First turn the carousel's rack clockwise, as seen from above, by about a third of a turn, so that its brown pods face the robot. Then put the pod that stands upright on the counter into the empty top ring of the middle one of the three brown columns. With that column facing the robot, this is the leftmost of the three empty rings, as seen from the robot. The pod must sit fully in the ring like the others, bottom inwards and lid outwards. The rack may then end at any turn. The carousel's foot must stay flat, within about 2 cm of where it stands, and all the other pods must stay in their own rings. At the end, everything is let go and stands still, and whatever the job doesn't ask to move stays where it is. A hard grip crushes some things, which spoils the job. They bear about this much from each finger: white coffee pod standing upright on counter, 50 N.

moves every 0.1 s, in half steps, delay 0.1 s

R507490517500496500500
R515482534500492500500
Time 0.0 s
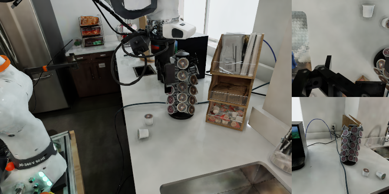C529 R512565386498600507482493598089e399467357

R525468559498486500500
R534460576498482500500
R534460576498482500500
R538460577498480502500
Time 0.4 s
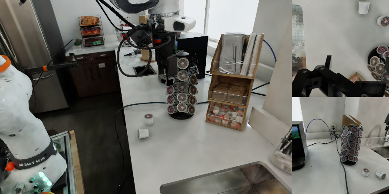C529 R514561394500600507476494597089e401467358

R538458575498480502500
R540458577498480502500
R543458582498478502500
R543458584498476502500
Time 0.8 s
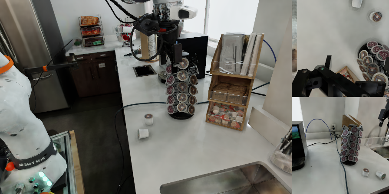C529 R519555405500600505467495594089e407467362

R543460584498476502500
R544464586496476503500
R544466588496474503500
R546470588496474503500
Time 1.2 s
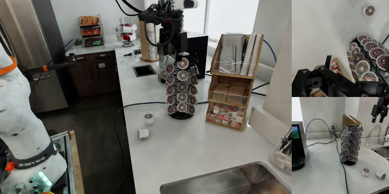C529 R524549419500600505456496589089e415469367

R548474588496472503500
R550476587496470503500
R550480585494470501500
R550484587494470501500
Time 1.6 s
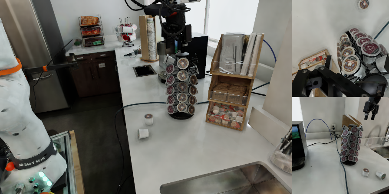C529 R529546432499600504444496583089e423473373

R549488582494470499500
R545490570494472499500
R541492556494476499500
R532492536494484501500
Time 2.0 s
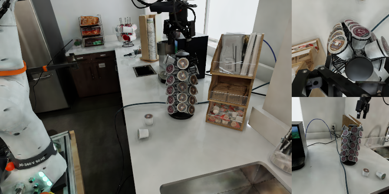C529 R534545443499600503434497575089e430477379

R529492528494486499500
R526492524496486499500
R522492523496486499500
R519492521496488499500
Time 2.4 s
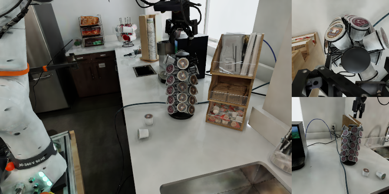C529 R537545449499600502429498571089e435480383

R517494520496490499500
R517494518496490499500
R515494518496490499500
R515494516494490499500
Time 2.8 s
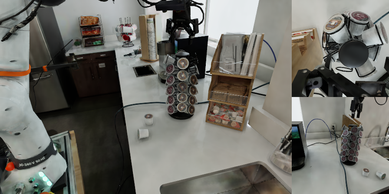C529 R538545451499600502427498568089e437482384

R512494510494492499500
R511496504496494501500
R508496501
R508494497
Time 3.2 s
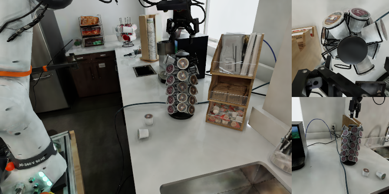C529 R539545453499600501425499566089e439484386

R506494497
R506494497
R506496497
R504498497
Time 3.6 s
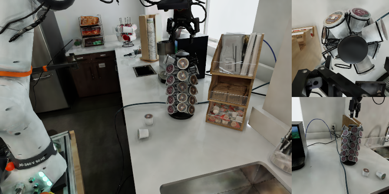C529 R539544453499600501424499566089e440485386

hold
hold
hold
hold
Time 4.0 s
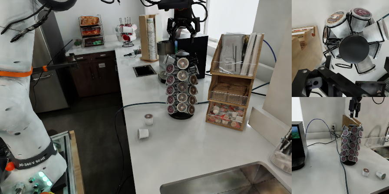C529 R540544453499600500424499565089e440485387

hold
R500524500
R498542502500502500500
R498556502
R501556504
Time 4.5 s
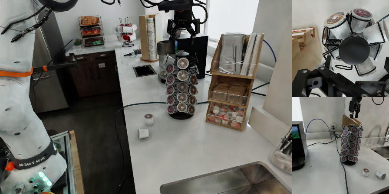C529 R540548453498600499424499565089e441485387

R501550504
R500540502501504496500
R500532502501504496500
R498528502501504496500
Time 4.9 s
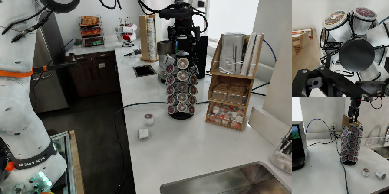C529 R540554453497600499424499565089e441486387

R498526502503504495500
R498526502503504495500
R498528502501506496500
R498522500501506496500
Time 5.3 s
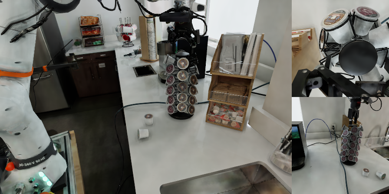C529 R540556453498600499424499565089e441486387

R498516500501506496500
R498510502503506495500
R498508502503504495500
R498506502503504495500
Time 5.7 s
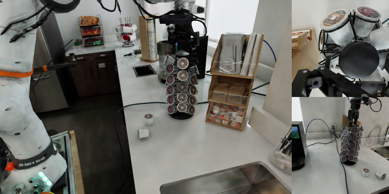C529 R540558454498600499424499565089e441486387

R496504499
R493500497
R491496497
R493494497
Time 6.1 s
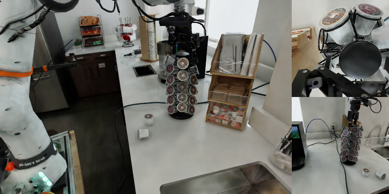C529 R540559454499600500425499566089e441485387

R496496499
hold
hold
R503502504
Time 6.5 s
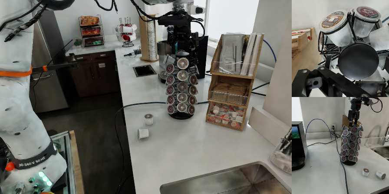C529 R540559453500600500425500566089e439484386

R503502504
R503502504
R503502504
R503502504500500500460
R503502504500500500460
R503502504500500500460
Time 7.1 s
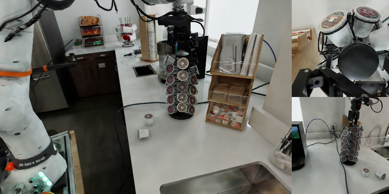C529 R539559453500600500425500566076e439484386

R504502501500500500460
R504502501500500500460
R504502501500500500460
R504502501500500500460
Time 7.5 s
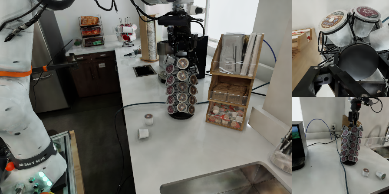C529 R539559453500600500425500566067e439484386

R504502501
R504502501
R504502501
R504500501
R504500501500512500490
R504500501500522500490
R502500502500546500490
R500500502500566500490
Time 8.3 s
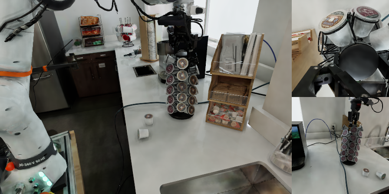C529 R540559453500600500432499574067e439484386

R500500502500586500490
R500500502500598500490
R500500502500606500490
R500500500500610500490
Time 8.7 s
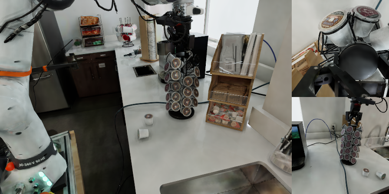C529 R540559453500600501467499594067e439484387

R500500500500612500490
R500500500500612500490
R500500500500612502490
R500500498500612502490
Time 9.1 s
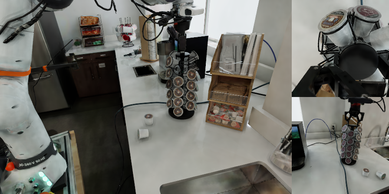C529 R540559454501600500524500597067e438484389

R500502498500606502490
R498500498500600502490
R498500498500578502490
R498500498501560504490
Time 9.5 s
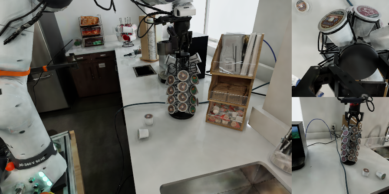C529 R540559454502600500570499572067e437485390

R498500498503538504490
R498500498503522504490
R498500498503510504490
R498500498503506504490
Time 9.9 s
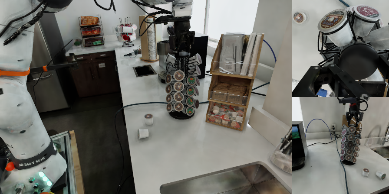C529 R540559454502600499582499557067e437485390

hold
hold
hold
hold
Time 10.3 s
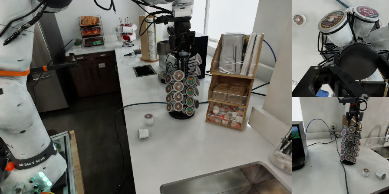C529 R540559454501600501583499555067e437485390

hold
R496500499
R496500499
R496500499
R496500499
R496500499498498502521
R496500499498498502521
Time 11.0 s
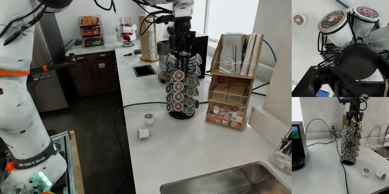C529 R540559454501600501583499555067e438485391

R495502497498498502521
R500498498500498500515
R502494500502498498505
R502492500
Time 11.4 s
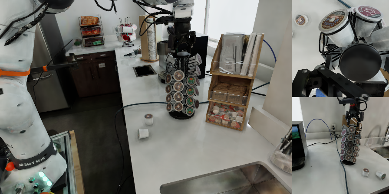C529 R540560453499600500583501555088e438485391

R500494500
R500496498
hold
hold
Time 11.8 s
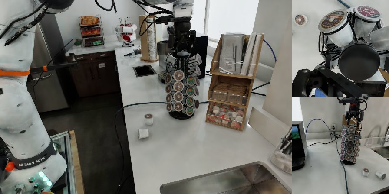C529 R540559454500600500583500556088e438485391

hold
hold
R498478500
R498460500
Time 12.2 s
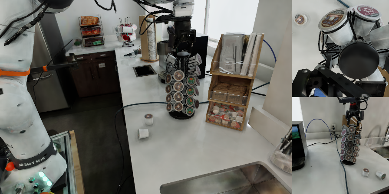C529 R540558453500600500583500556088e437485390

R476432489500502502500
R456412478503502504500
R430430466503504506500
R413456459503504506500
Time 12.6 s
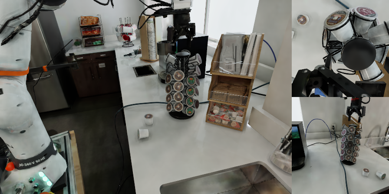C529 R538548452501600503583498556088e434481387

R396488453503506508500
R414506465503506508500
R414514465505506505500
R414516465507508505500
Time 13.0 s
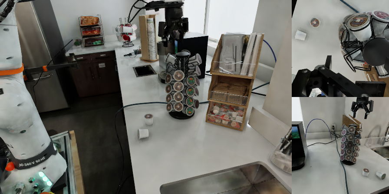C529 R528545446498600504583499555088e427476381

R405518462507508505500
R423512471507508503500
R421514472507508503500
R417520470509508503500
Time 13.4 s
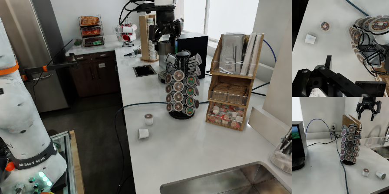C529 R517546441496600506584500554088e418471373

R408526466509508503500
R429522474507508503500
R429530474509508503500
R432542476510510502500
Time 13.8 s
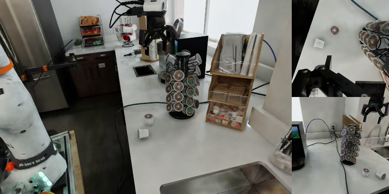C529 R506550435494599509585500553088e409468365

R427554473510510502500
R433570474511510504500
R442578477511510504500
R452584479511510504500
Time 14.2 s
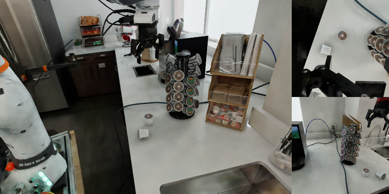C529 R497559432492599514586500551088e404467360

R467590485509510505500
R480594489509508503500
R491596493509506503500
R497568496507504503500
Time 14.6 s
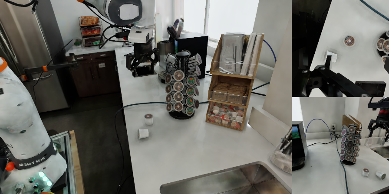C529 R492573430491598518588499548088e403467359

R506570499507504503500
R513574504507504503500
R517588505507504503500
R517572504
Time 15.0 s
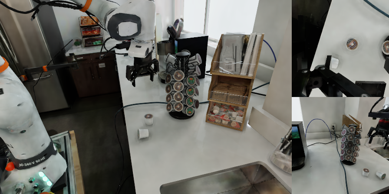C529 R491582430490597521588499547088e405467360

R517576505
R517580507504504501500
R518592509505504503500
R515572506
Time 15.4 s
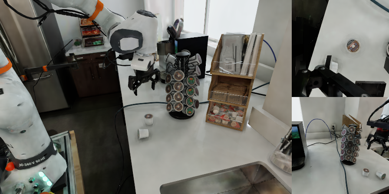C529 R492593430489597523589499546088e410468365

R517578505503504504500
R517574507
R517574507504502501500
R515572508
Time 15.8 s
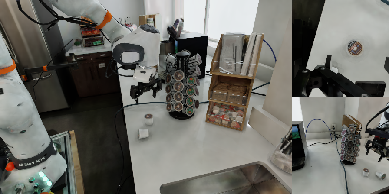C529 R492604430488596525589500545088e416470371

R515552508
R513544508502502502500
R514536512
R514532514
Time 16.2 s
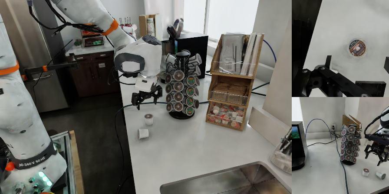C529 R493612430487596526590500544088e421472375

R516530514
R516528514
R517528516
R517526516
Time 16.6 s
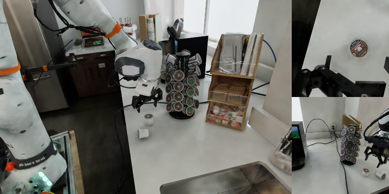C529 R492616429487595527590500544088e423473377

R517526516502502500500
R519520515
R518516513
R518510513
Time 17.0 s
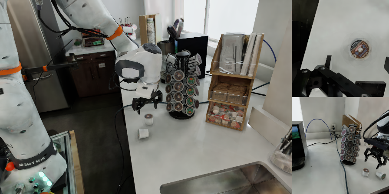C529 R492618430487595527590500543088e424474378

R516508514
R516506514
R516506514
R514506512
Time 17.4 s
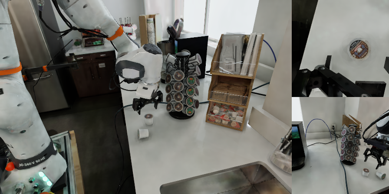C529 R493618430487595528590499543088e425474379

R509506507
R505504503
hold
hold
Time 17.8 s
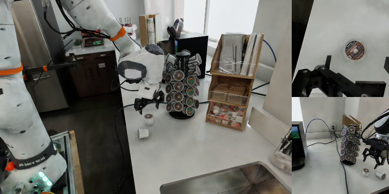C529 R495619431487595528590500543088e426475380

hold
R498496500
R498496500
R498496500
R498496500
R498496498
R498496498
R498496498
R497514505500500502487
R495528509500500502487
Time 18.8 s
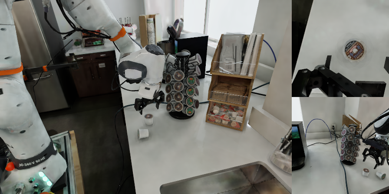C529 R495620431487595528590499543087e426475381

R494540513500500500489
R498546510
R501546508
R505540505
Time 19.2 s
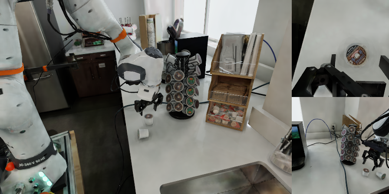C529 R493623433487595529590500543075e428477382

R507536507
R509532507
R509532507
R507532507
